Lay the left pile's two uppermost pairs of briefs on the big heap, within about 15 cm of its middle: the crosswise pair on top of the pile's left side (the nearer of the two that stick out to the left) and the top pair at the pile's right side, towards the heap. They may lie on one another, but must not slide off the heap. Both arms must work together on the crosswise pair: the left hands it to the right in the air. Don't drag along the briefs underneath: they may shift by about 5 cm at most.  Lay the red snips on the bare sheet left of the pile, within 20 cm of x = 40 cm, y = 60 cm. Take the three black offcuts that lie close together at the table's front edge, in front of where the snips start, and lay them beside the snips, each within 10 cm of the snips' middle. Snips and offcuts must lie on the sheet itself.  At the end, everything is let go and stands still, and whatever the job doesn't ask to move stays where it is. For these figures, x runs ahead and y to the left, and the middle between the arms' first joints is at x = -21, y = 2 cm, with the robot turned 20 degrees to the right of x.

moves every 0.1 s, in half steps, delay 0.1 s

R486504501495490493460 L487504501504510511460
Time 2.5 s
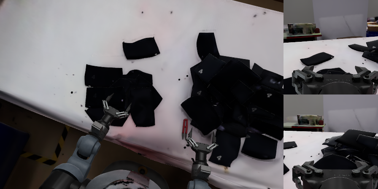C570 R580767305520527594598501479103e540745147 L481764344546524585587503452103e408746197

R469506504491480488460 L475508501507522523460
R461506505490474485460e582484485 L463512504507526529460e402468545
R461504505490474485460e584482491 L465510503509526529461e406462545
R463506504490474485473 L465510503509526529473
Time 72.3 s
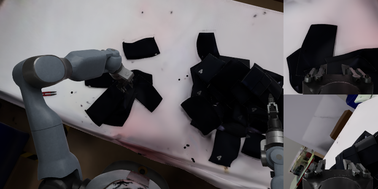C570 R652734333523531592542582462045e621701175 L496784355527595488441506419039e429648321

L661546368477522479500e566566532
L633530373477516481500e553566520
L667522334470516473500e566586519
L684514290464520469500e578596517
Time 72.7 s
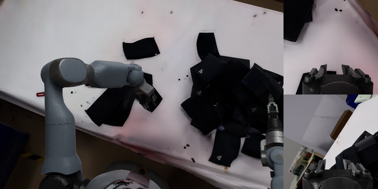C570 R652734333523531592542582462045e621701175 L534792320540584463430502429039e442663327

L636500331469512476500e557582508
L596492378476508484500e541562501
L555492431487504490500e523538499
L522496474496502495500e508514499
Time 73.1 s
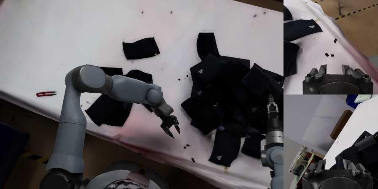C570 R652734333523531592542582462045e621701175 L554791294547571447425500434039e451676328

L506500493
hold
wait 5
L517518483500500500492
L531536464500500500492
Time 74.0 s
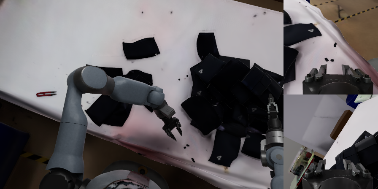C570 R652734333523531592542582462045e621701175 L557792293548570447425501434037e454679328

L531540458498500501486
L525536471500500500490e519542495
L522532479500500500494e513540495
L520528479
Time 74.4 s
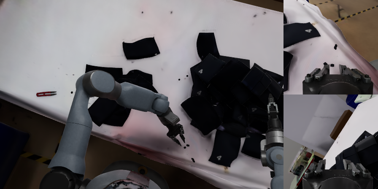C570 R652734333523531592542582462045e621701175 L562800285547570446425500434023e459685327

L516524485
L512518491
L505516496
L502516499
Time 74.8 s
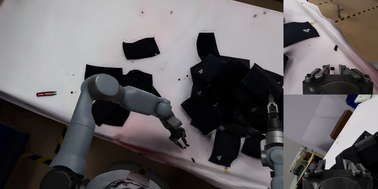C570 R652734333523531592542582462045e621701175 L565803282547570446425500434023e462690326

L500516500
L498516501e495518498
L498518501e495518498
L499516503
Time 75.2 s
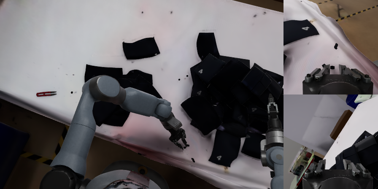C570 R652734333523531592542582462045e621701175 L565807282547570446425500434023e462692326

L500508504
L499504503
L496504501
L496504501
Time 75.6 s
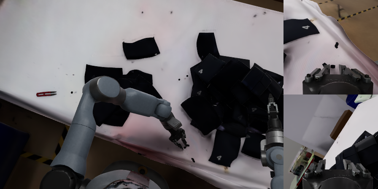C570 R652734333523531592542582462045e621701175 L565807282547570446425500434023e462694325

L496504501
L498504501
L498504501
L498504501
L498504501
L498504501
L498504501
L498504501
L498504501
L498504501501498502494
L498504501501498502494
L496504501501500502488
L497502503500500500489
L497502503502500499491
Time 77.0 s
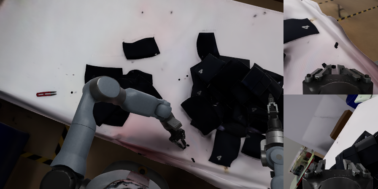C570 R652734333523531592542582462045e621701175 L565807282547570446425500434011e462694325

L499502503502500499493
L497502503501500502494
L497502503501500502495
L499502503500500500495
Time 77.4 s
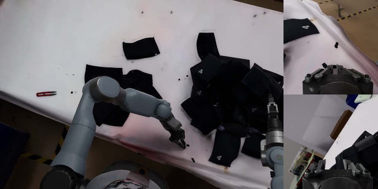C570 R652734333523531592542582462045e621701175 L565807282547570446425500434010e461691326

L495462504500500500504
L491420506
L483394507
L469398504
L452408510
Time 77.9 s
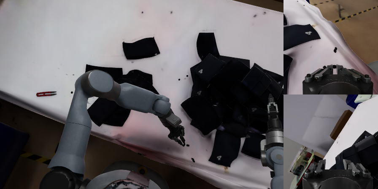C570 R652734333523531592542582462045e621701175 L560792285547571447426500433010e453682328

L449410512
L445414513e420448499
L443416514e421450495
L446414515
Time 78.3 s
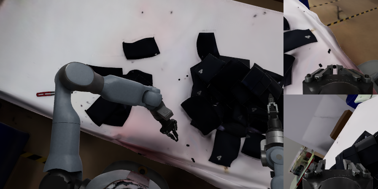C570 R652734333523531592542582462045e621701175 L547776290547571447425500433010e438670328

L446414515
L443416514
L444416516
L471446507
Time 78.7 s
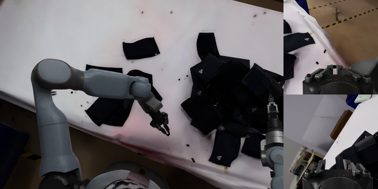C570 R652734333523531592542582462045e621701175 L535760294547571447425499433010e425661325

L495478498
L503494490
L503494492
L504492494
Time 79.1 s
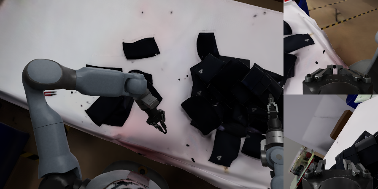C570 R652734333523531592542582462045e621701175 L534758295547570447425500433010e421659323

L504492494
L503494497
L501496497
hold
hold
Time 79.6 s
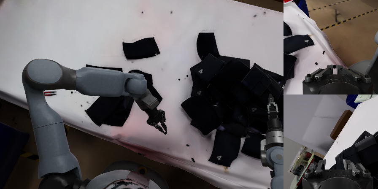C570 R652734333523531592542582462045e621701175 L534758294547570447425500434010e421659323

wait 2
L502500506500496500500e497500499
L505500524497486497500e488498496
L506500554494472496500e476500492
L501504590491458495500e463500489
L496506622488444492500e453500484
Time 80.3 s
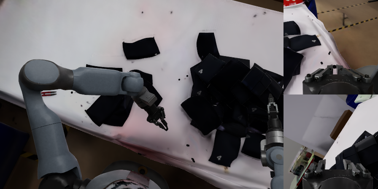C570 R652734333523531592542582462045e621701175 L536757303559566453438499421010e416659322

L482512655488430492500e444502479
L455518687488420492500e439502475
L423524713490412491500e434504470
L377538733491404495500e431508467
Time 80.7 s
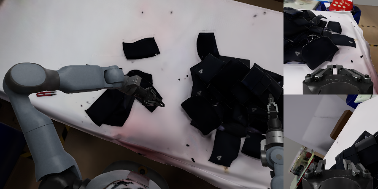C570 R652734333523531592542582462045e621701175 L529759341581557489491493401010e405659317

L326550736490398497500e431510461
L273562727491394499500e430512459
L222574701491392504500e432516454
L323548606495438504500e461510472
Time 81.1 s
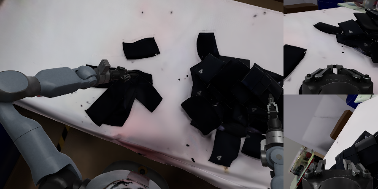C570 R652734333523531592542582462045e621701175 L484771388568557546563486424010e391661309

L303552579495438504500e463512472
L215570584491410506500e452516459
L276566543490438508500e462514468
L289558510492444507500e469512469
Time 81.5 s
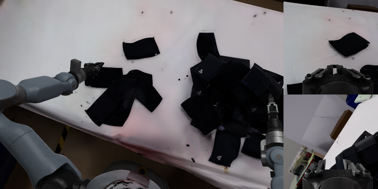C570 R652734333523531592542582462045e621701175 L439784401538563568591486462010e382664302

L222566493491420510500e461516462
L286566475489444511500e469514469
L321550454490452508500e475512473
L278554432488436509500e472514466
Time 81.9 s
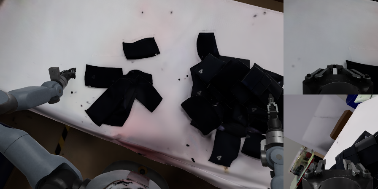C570 R652734333523531592542582462045e621701175 L397793399504567574599489505010e376667295

L249574390484432513500e467520459
L312552398487448511500e475516469
L371532422490462508500e482512477
L425520450493478505500e490508487
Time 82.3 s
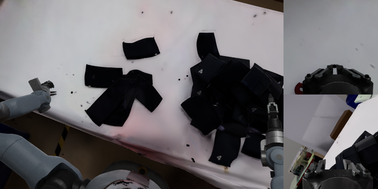C570 R652734333523531592542582462045e621701175 L356805378470574561589499545010e371670290

L471506481498492501500e496502495
L491502495
L496500500
L495502498
